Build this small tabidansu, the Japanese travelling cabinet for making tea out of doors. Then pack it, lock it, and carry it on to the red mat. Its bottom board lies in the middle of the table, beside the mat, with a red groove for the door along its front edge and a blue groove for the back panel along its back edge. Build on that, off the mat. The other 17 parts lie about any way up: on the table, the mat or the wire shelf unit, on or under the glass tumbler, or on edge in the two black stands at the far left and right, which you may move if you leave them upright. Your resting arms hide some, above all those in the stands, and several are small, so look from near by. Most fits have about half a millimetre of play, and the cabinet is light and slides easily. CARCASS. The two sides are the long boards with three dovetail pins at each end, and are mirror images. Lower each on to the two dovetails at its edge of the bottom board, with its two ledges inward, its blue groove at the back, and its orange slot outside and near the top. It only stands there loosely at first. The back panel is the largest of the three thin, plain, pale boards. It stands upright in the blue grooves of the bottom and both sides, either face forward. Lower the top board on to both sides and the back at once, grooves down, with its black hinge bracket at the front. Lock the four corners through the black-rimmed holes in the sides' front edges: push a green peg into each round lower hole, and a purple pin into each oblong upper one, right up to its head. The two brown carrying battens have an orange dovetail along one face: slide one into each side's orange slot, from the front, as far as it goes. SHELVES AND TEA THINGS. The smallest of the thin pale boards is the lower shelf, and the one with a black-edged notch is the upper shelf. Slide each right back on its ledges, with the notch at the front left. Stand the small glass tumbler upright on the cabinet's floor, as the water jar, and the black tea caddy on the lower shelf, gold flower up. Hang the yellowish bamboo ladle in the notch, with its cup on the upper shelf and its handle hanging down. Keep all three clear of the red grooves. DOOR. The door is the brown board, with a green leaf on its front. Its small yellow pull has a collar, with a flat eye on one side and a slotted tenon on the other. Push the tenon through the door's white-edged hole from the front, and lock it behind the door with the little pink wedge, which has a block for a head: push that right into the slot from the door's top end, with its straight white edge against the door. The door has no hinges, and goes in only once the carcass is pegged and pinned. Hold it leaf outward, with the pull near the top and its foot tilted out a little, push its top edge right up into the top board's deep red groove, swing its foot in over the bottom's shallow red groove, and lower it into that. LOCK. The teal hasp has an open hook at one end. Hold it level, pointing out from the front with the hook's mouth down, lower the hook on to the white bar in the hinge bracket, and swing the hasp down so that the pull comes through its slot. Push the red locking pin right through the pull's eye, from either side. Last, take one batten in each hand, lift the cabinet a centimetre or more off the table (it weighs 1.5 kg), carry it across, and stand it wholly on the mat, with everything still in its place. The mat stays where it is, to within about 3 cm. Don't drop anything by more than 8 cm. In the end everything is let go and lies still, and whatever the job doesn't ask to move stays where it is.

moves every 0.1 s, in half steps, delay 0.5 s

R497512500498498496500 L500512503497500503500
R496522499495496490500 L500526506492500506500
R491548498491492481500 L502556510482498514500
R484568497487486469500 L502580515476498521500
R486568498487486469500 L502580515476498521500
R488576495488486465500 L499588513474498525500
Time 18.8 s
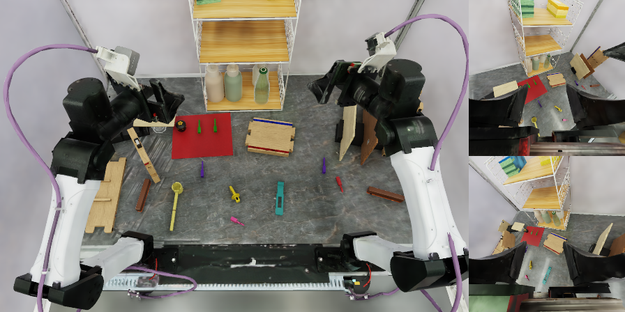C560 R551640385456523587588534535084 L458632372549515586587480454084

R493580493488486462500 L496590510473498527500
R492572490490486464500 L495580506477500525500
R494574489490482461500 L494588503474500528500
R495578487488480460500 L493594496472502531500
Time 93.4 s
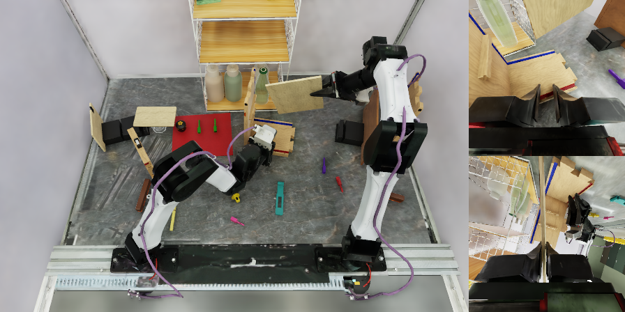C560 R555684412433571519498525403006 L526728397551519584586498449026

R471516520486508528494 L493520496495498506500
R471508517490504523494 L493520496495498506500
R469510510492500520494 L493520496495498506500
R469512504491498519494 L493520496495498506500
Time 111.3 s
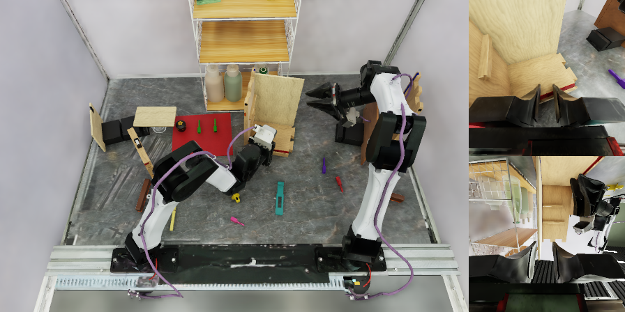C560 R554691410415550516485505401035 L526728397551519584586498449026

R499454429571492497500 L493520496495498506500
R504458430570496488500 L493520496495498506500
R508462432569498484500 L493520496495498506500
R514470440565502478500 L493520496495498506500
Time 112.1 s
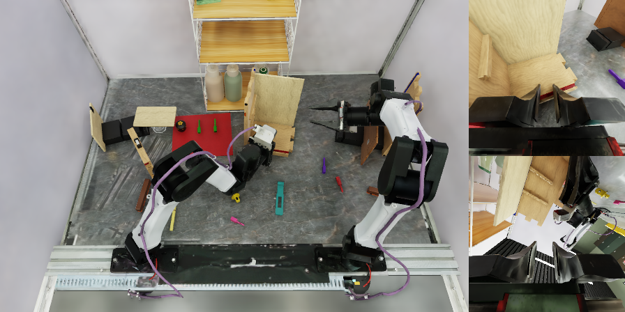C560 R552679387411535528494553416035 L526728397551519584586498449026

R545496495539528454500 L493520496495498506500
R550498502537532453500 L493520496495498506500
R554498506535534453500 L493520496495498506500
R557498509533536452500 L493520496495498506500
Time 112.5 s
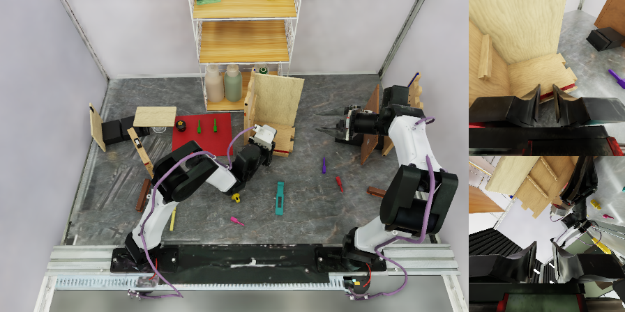C560 R554674379416536540498573432035 L526728397551519584586498449026

R560496511533536452500 L493520496495498506500
R564494512532538450500 L493520496495498506500
R568490511530540452500 L493520496495498506500
R576484512532542453500 L493520496495498506500
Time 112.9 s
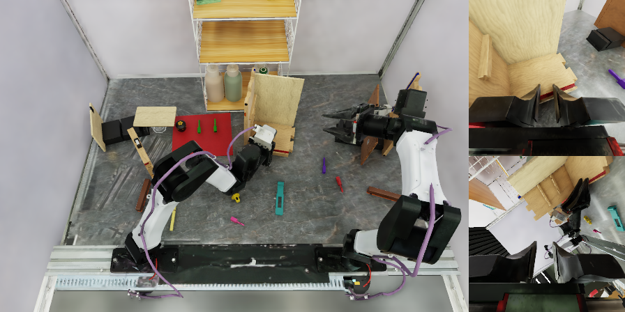C560 R559671376429542557505583445035 L526728397551519584586498449026

R581480512532542453500 L493520496495498506500
R587476511530544455500 L493520496495498506500
R591472510530546455500 L493520496495498506500
R594468510530546455500 L493520496495498506500
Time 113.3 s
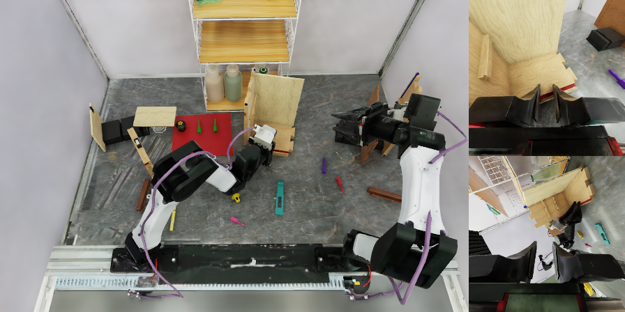C560 R566668376448546572515588455035 L526728397551519584586498449026

R595464508530546455500 L493520496495498506500
R597462509530546452500 L493520496495498506500
R598462508530546452500 L493520496495498506500
R601468508529546450500 L493520496495498506500
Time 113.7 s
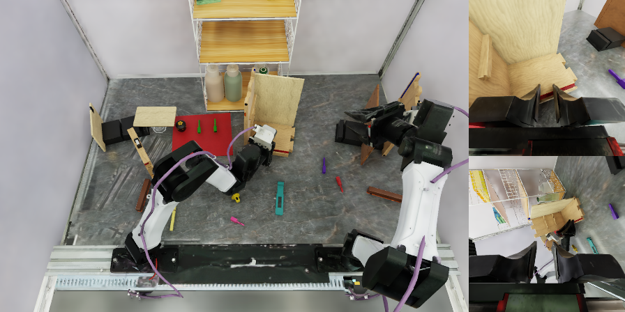C560 R576664375470544585523590462035 L526728397551519584586498449026

R604470508527544449500 L493520496495498506500
R605478509524540444500 L493520496495498506500
R605484509523536439500 L493520496495498506500
R605496509518532435500 L493520496495498506500
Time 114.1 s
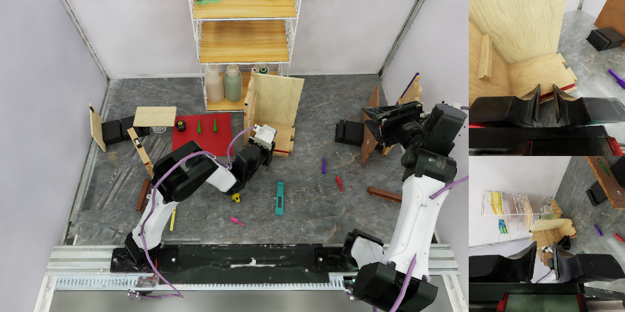C560 R586659375492537593533588467035 L526728397551519584586498449026

R604500508515530433500 L493520496495498506500
R598506508514524429500 L493520496495498506500
R592512508512520427500 L493520496495498506500
R582524507509512427500 L493520496495498506500
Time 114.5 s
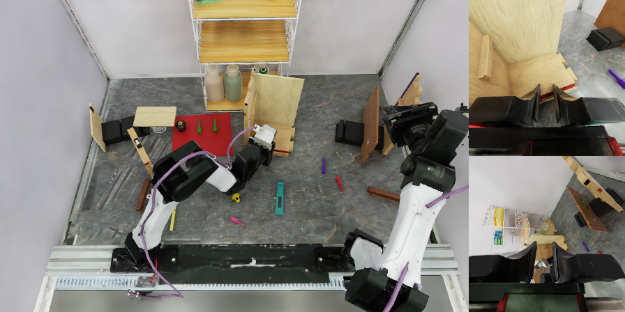C560 R597658375514530594545583467035 L526728397551519584586498449026

R573534506506506427500 L493520496495498506500
R560542506502498429500 L493520496495498506500
R546550506500492432500 L493520496495498506500
R533526505503492443500 L493520496495498506500
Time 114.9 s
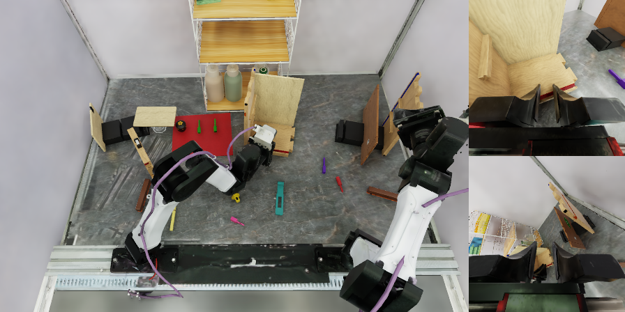C560 R609665376528524593562569463035 L526728397551519584586498449026

R524528506503488446500 L493520496495498506500
R523534505502486445500 L493520496495498506500
R520530505502488453500 L493520496495498506500
R519538503501488455500 L493520496495498506500
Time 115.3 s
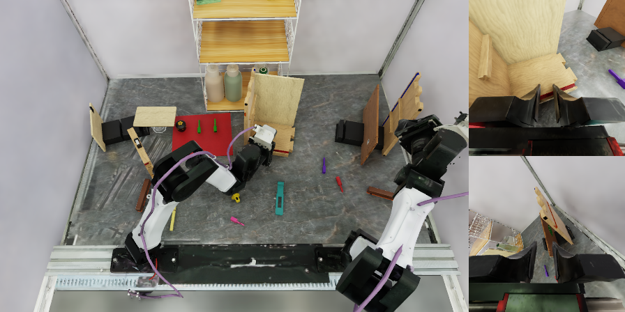C560 R617677376533522592578549461035 L526728397551519584586498449026

R517526505502488456500 L493520496495498506500
R519526503502490456500 L493520496495498506500
R517516502504492463500 L493520496495498506500
R514508502505494467500 L493520496495498506500
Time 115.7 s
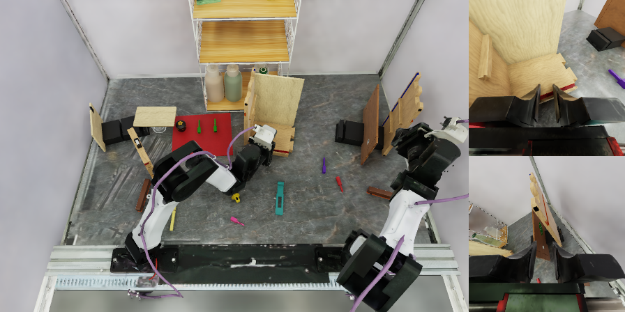C560 R619687376529522593588532465035 L526728397551519584586498449026

R516502501507496469500 L493520496495498506500
R513504501507498471500 L493520496495498506500
R513506498506498476500 L493520496495498506500
R513504498506500478500 L493520496495498506500
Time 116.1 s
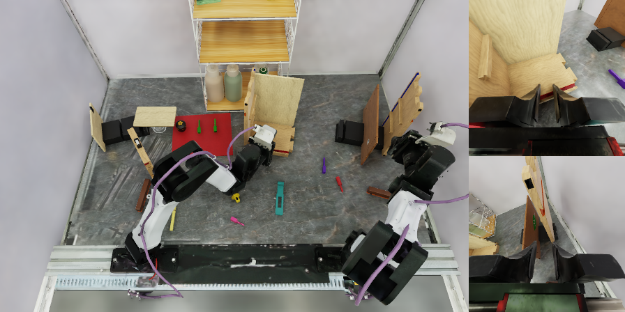C560 R620695377524523594594518471035 L526728397551519584586498449026

R513496498508500480500 L493520496495498506500
R511498499506500481500 L493520496495498506500
R513500498506500481500 L493520496495498506500
R511500497506502484500 L493520496495498506500
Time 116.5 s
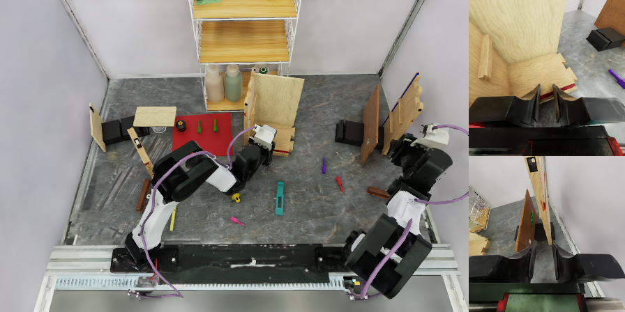C560 R621698377522522595596510475035 L526728397551519584586498449026

R510498495508502485500 L493520496495498506500
R508490497508504488500 L493520496495498506500
R510488498508504488500 L493520496495498506500
R510488498508504488500 L493520496495498506500
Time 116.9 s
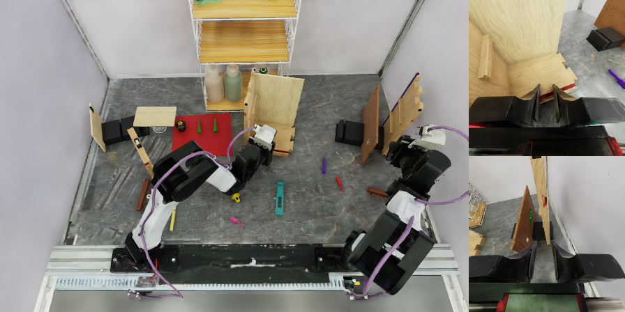C560 R621700377521522595597505477035 L526728397551519584586498449026

R510488498509504490500 L493520496495498506500
R510488498508504491500 L493520496495498506500
R510486498507504493500 L493520496495498506500
R508486500505504494500 L493520496495498506500
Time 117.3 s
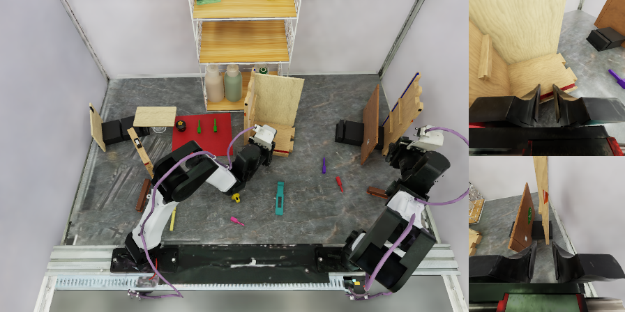C560 R621701377521523595597504478035 L526728397551519584586498449026

R506490500 L493520496495498506500
R501496499 L493520496495498506500
L493520496495498506500
L493520496495498506500
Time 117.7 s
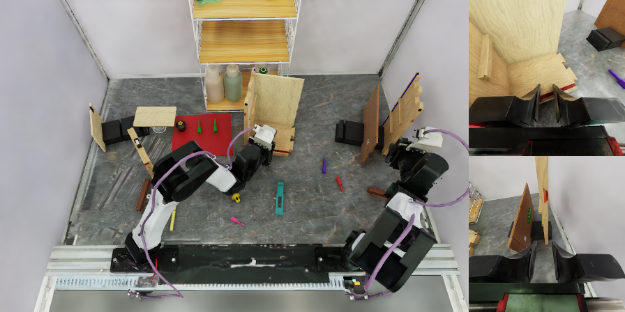C560 R622701377522520596597501478035 L526728397551519584586498449026

L493520496495498506500
L493520496495498506500
L493520496495498506500
L493520496495498506500
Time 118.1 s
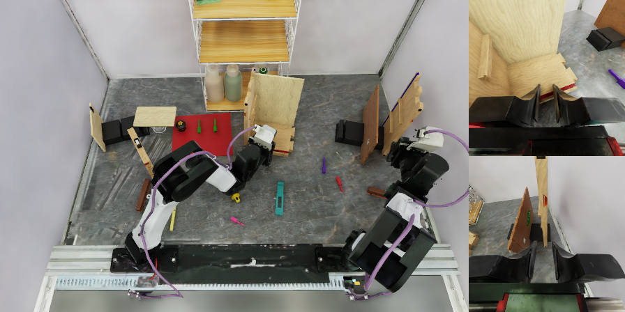C560 R622700377523518596597500477035 L526728397551519584586498449026

R497504500 L493520496495498506500
R497504500 L493520496495498506500
L493520496495498506500
R500504506 L493520496495498506500
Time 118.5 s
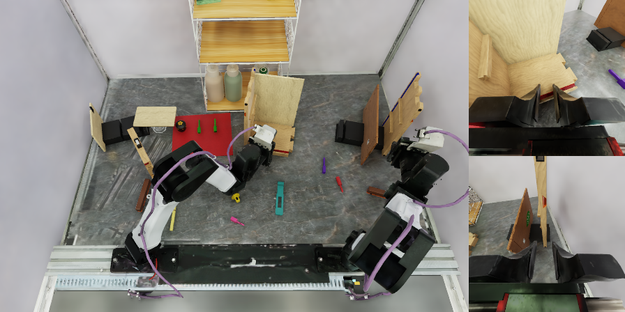C560 R622699377523517596597499476035 L526728397551519584586498449026

R502504510 L493520496495498506500
R505506524 L493520496495498506500
R507508536 L493520496495498506500
R511502548 L493520496495498506500
R515484554 L493520496495498506500
R523466556510502492500 L493520496495498506500
R522458553512502492500 L493520496495500506500
R519460544511502494500 L493520496495498506500
R516466539510502495500 L493520496495498506500
